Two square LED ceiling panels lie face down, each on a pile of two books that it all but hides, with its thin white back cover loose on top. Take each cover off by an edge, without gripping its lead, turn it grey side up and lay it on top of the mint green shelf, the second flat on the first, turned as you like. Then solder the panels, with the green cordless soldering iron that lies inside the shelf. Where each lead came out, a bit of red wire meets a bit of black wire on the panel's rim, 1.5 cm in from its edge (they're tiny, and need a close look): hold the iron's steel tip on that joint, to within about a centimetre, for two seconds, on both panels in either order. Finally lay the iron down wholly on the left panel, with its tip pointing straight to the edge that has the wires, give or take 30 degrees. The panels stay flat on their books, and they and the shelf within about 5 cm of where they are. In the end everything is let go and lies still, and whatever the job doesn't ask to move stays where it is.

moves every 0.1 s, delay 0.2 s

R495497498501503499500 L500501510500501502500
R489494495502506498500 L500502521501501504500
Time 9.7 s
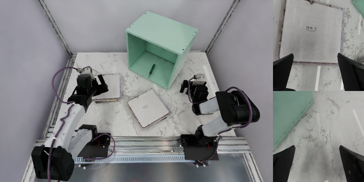C559 R595698380508529596600503491088 L448679363503558582595474515088

R480490487503511498494 L501504540503502508474
R476485480505516498494 L502500557507503511474
R475481471507521500481 L501493574512503514460
R478480464508526502485 L500485586518503515465
R479483462508526506471 L499482587522503514460
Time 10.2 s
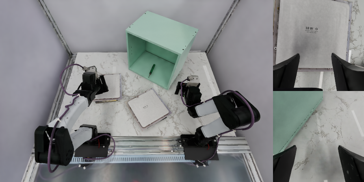C559 R583697376509527596600501490080 L449689370502566575597481513060

R481484463508526510480 L500485582522502514470
R471478476509522515467 L499487568520501512483
R456469490511518520479 L500486560518501510495
R441464501511511523472 L499481549517500508500
R434468505509506523485 L499479541515499506500
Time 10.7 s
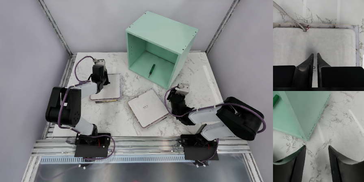C559 R565691363520521596597511477037 L450697392497560580600495507007

R432477504504502521481 L498477530513499504500
R428479504502498521490 L497478523511499502500
R423480501499495521487 L498478518510499502500
R421482498497492520495 L498479517509499501500
R417488492493489519500 L499481515508499501500
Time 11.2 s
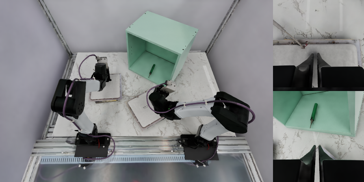C559 R534680365512519597589542481002 L450697400495554584600500506006

R415492487490486518500 L498482514507499501500
R414498480485484516500 L499484513506499501500
R414503475482482515500 L499489509504499501500
R421511469477482512500 L499495504
R428519463473481509500
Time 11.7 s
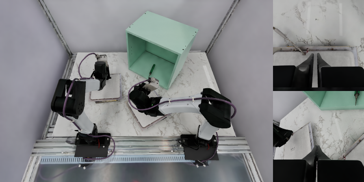C559 R501675362490527596578562490000 L450693403494549587600500506006

R446529463469483503500 L500503499
R461535464468484499500 L500503499
R486542472468487493500 L501502499
R504546478469489489500
R521543488473492487500
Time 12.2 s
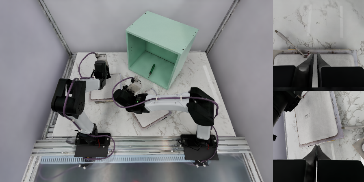C559 R476682351466553578573567486000 L450692404493548587600501507006

R531538499477495487500
R529526502484497489500
R524520501489497491500
R516514497494496493500
R511510496496497494500
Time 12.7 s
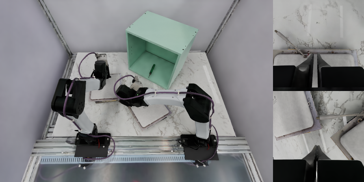C559 R483696349469576556581552474000 L450692404493548587600501507006

R509508497498498495500
R508505500499499495500
R508504501500499495500
R508505501500499495500
R506503502500499496500
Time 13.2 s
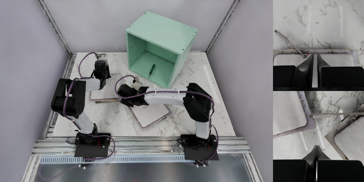C559 R484698347469580552583549474000 L450692404494548587600501507006

R504502502
R502501502
hold
R498499501
R498498502
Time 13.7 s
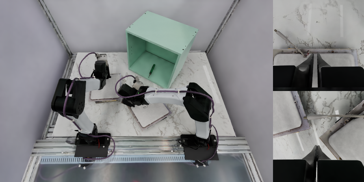C559 R486699347472581551585545474000 L450693404493549587600501507006

R498497502
R498496502
R498496502
R498496502
R498497502
R498497501
R498497501
R498497501
R498497501
R499498501
hold
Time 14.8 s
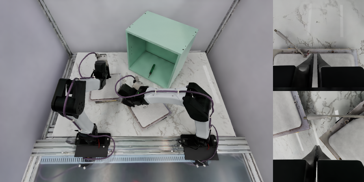C559 R486699347472581551585545475000 L450693404493549587600501507006

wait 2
R492502503 L499501506
R484504506501501501500 L499502513
R480509509 L499507517
R481516508 L500516518
R487519506 L498523512
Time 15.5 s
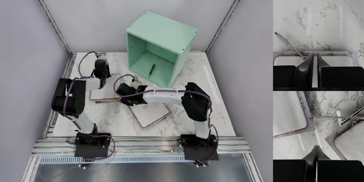C559 R483698349471580552585547475000 L450691406494548588600501507006

R490518506 L498522510
R494514506 L498517507
R495510508 L497514505503500499500
R495507510 L498511500503500499500
R496507511 L498512494
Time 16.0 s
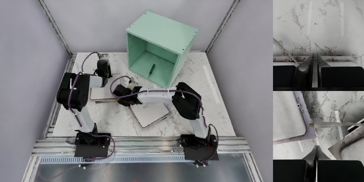C559 R480705351473582551586545474000 L451698409493550586600502507006

R497506508 L497514486
R497504506 L498515480
R497502504 L499512477
R496501503 L500508474
R496501503 L502509471
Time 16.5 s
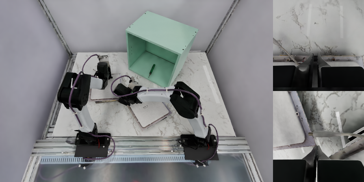C559 R480707354473581552585545473000 L451700408493547588600501507006

R496501503 L505509470
R496501503 L508512469497500500500
R496501503 L508512469496499500500
R497501503 L507512469496499500500
R497500502 L506512469496498500500
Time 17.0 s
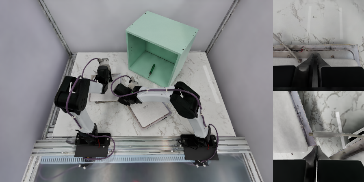C559 R480707354473581552585545474000 L453699402494545589600501506006

R498499501 L505513468496498500500
R498499501 L505513468496498500500
R498499498 L501505475496498500500
R499500496 L498497482495498500500
R499500496 L495489488496498500500
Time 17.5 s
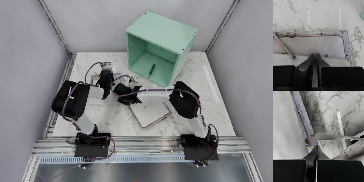C559 R479707355472580552585546474000 L457698394495545589600501506006

R499500496 L494483491496498500500
R500501496 L496482491497498500500
R500500496 L497484488
R500500496 L497493488497498500500
R500501496 L497501490497499500500
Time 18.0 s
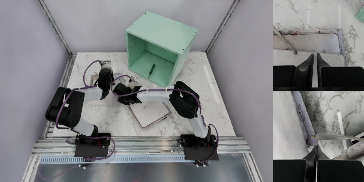C559 R479707355471580553585547474000 L458691391495546589600501506006

R500501496 L497506493497499500500
R501500497 L498506495
R501501498 L498505495
R501501498 L499505496
R501500499 L498504496
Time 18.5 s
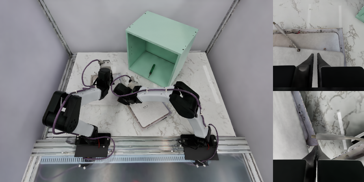C559 R479707355471580553585547474000 L457690389494547588600501506006

R501500499 L499503497
R501501499 L499503497
R501501499 L499503497
R501501499 L499502498
R501501499 L499503498
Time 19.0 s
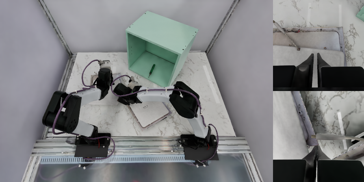C559 R479707355471580553584547474000 L457690389494548588600501507006

R502501499 L499503498
R502501499 L499502498
R502501499
R501501499
hold
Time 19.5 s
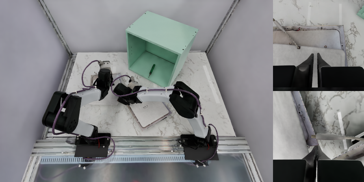C559 R479707355472580553584547474000 L457691388494548587600501507006

hold
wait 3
R505489496
R509477492
R518466492497498502500 L502494491499503503500
R526455493494497505500 L503488481498505505500
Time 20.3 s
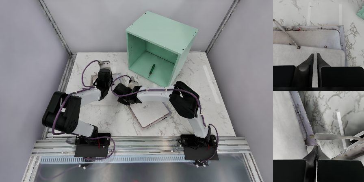C559 R479708354473581552585546474000 L457691388494548587600501507006

R540443493488492511500 L508483462498509507500
R552441493484488514500 L513482448497512509500
R563441485483482517500 L517493433495514511505
R563442473484477519500 L518502425494515513505
R557445454489470520500 L513513426493516518511
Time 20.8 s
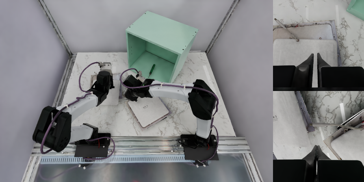C559 R491691353463583543581551472000 L461682378501545589600503498007

R551447443493466521500 L507519430493516521508
R542458435500464518500 L498519443493516528514
R536467433505463515500 L492519451494516534509
R524482434512463507500 L482516464496516541515
R517493437516464501500 L477513473497516546509
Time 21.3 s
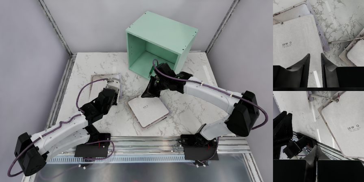C559 R514670341437574523573567487000 L472680351519546587594517471024

R507507443522464493500 L469511483498515548515
R502517446527464487500 L466508490499515549509
R498524457531466482500 L462515496498513550515
R499528467534470480500 L459524498498512551510
R498527475536471480500 L459535499499509550507
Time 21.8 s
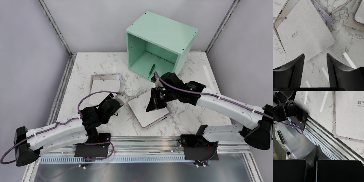C559 R516667318431572509570563533000 L466685341513556582568555452045

R497526480537472480500 L460543497500507548500
R496522484536473482500 L471532500504505540500
R495515488534473485500 L484518504508504531500
R494508494529476489500 L495503507510503520500
R494505497525479492500 L499497507511502513500
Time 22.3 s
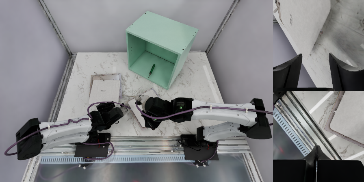C559 R515677303446583513558525578000 L452700339490560580523579444053

R496502500519484495500 L500493506509501507500
R496501501514487496500 L499493505507500504500
R496498504510492498500 L497495504505499504500
R496498505506496499500 L496496503503499504500
R496497505504497500500 L496498502502499504500
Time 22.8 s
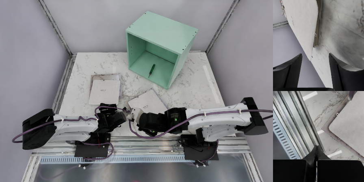C559 R514680299451585521538499592000 L452702340486552584510585449053

R496495504503498501500 L495498501502499505500
R496495503502498502500 L496499501501499504500
R496495503502499502500 L496499500501499503500
R496496502 L498500500
R496496502
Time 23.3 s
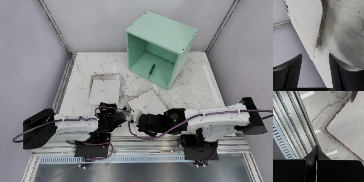C559 R514681300452585522536496593000 L452701341485550585509587451053

R496497501
R497498501
R497499500
R498499500
R498499500
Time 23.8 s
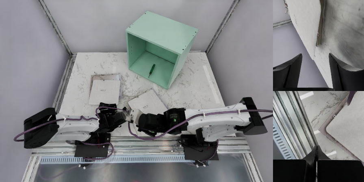C559 R514680300451584523535495593000 L451701341483549585507587451053

R498499500
hold
hold
hold
hold
hold
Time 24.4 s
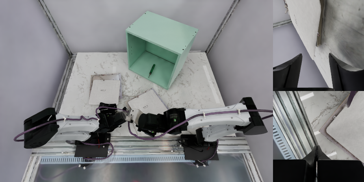C559 R513680300450584523535495593000 L451701341483549585507587451053

R500503496503495497500 L501500505500501500500
R500506492507490495500 L502500509500502500500
R499512487512481491500 L502500516
R498518484517473488500 L505501520499504499500
R497524486520467484500 L508501523499504498500
R495527489523464483500 L511501525499506497500
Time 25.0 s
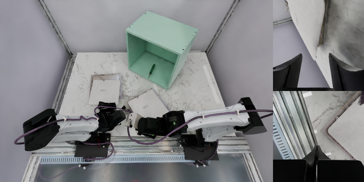C559 R513681297451584523525488596000 L449701343480548585507588452053

R495529495523465482500 L513501522499507497500
R493528498523466482500 L513502519499507497500
R494525502521471483500 L513501514499507497500
R494522504519475485500 L513499510500506496500
R495516504515481488500 L511500507500505496500
